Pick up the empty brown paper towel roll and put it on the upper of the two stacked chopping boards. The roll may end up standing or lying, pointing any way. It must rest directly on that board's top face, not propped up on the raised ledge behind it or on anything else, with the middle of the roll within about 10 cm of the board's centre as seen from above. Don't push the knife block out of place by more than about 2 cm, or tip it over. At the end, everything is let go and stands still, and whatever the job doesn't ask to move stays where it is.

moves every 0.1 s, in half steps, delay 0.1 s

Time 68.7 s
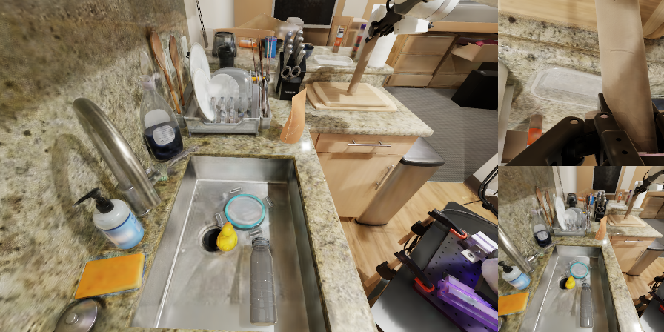C544 R638547513484576563403500476026e655504354

R506510505
R503504503
hold
hold
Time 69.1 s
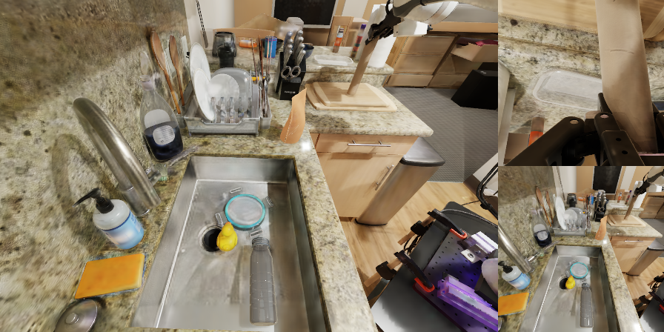C544 R639549514484576563403500476026e656506355

R497496497
R498498496
hold
hold
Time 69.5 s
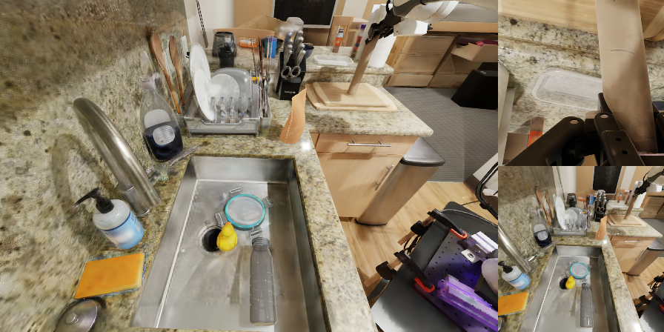C544 R639549514484576563403500476026e656506355

hold
hold
hold
hold
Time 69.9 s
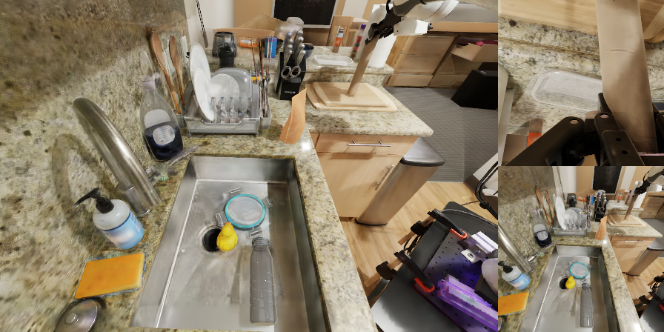C544 R639549513484577562403500475026e656506355

R501506501
R501510501
R501514501
R501514501
R501514501
R501512501
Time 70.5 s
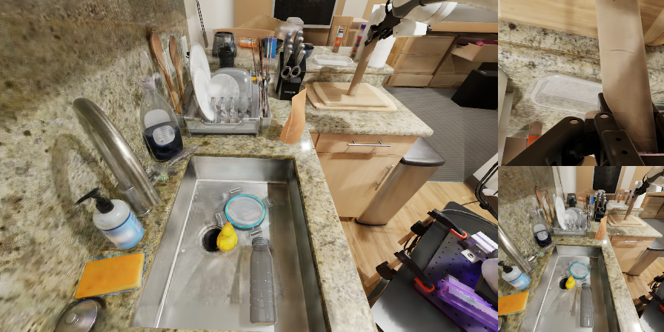C544 R639551513484577561403500475026e656507355

R501510501
R501512501
R501514501
R501518501
R501518501
R501518501
R500500500500500500490
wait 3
R500500500500500500538
R500500500500500500538
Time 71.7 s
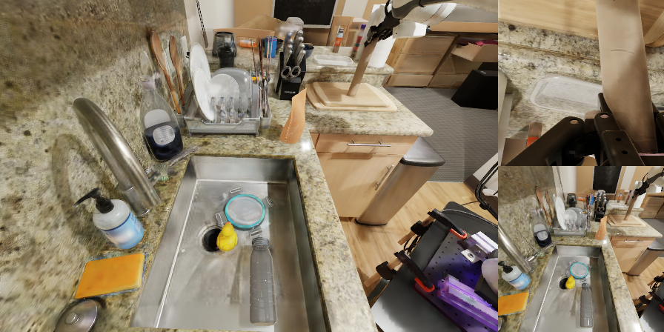C544 R639551513484577561403500475026e656507355

R500500500500500500538
R500500500500500500531
R500496500500500500522
R500496500500500500513
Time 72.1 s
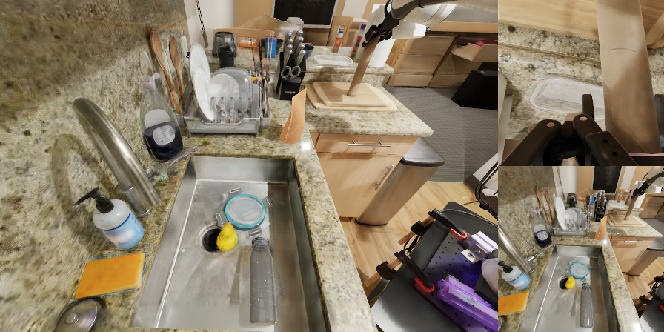C544 R639552513484578561403500475056e656507355

R500496500
R500496500
hold
hold
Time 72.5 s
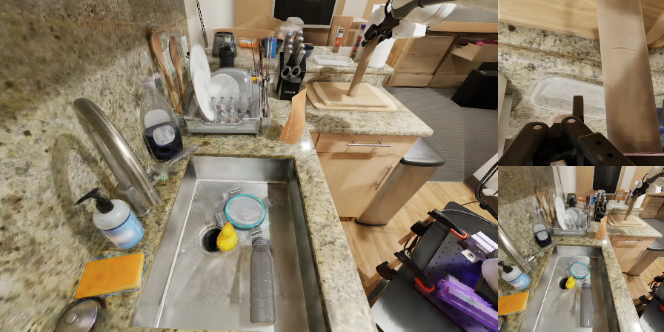C544 R639552513484577561403500475064e656507355

hold
hold
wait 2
R505478483500500500523
R510456466500500500523
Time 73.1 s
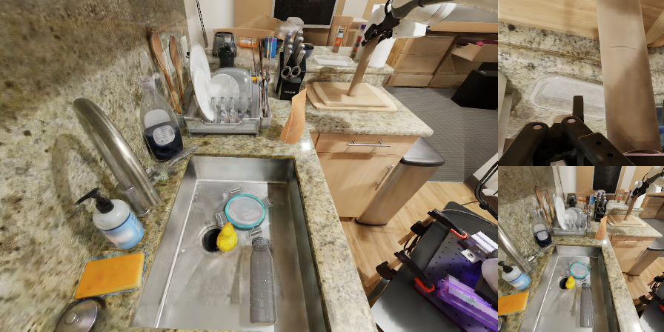C544 R638551513484577561403500475065e656506355

R518422435500500500521
R522398407499500499512
R527386387
R529384373
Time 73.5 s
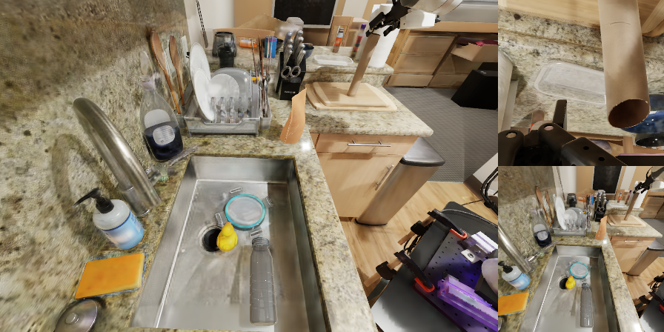C544 R640540510484576563403500475087e657500350

R522428393
R517470418493500499500
R510504447
R508520467
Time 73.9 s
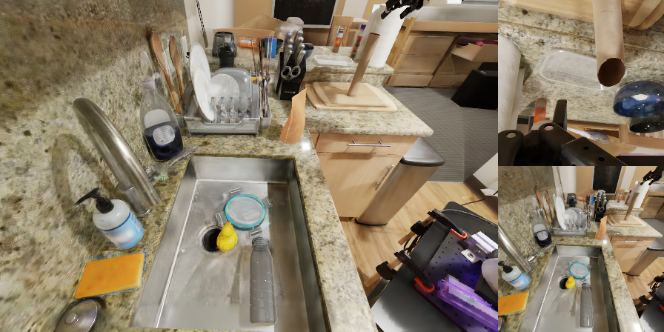C544 R643526498483576562403499475087e658487340

R506520478
R505512483
R503504484
R502498489
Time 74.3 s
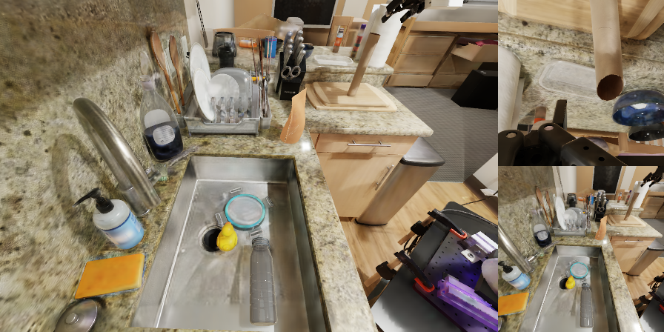C544 R643528496483578560403499475087e658485338

R501498493
hold
hold
R499502504
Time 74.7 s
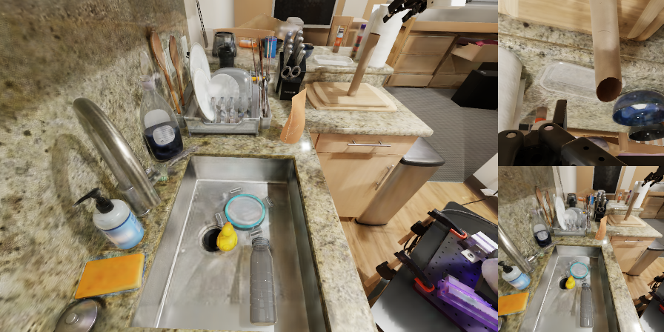C544 R643528494484578561403499475087e658484336

R500500506
R500500506
R500500506
R500500506
R500500506
R500500506
R500500506
R500500506
R500500506
R500500506
R500500506
R500500506
R500500506
hold
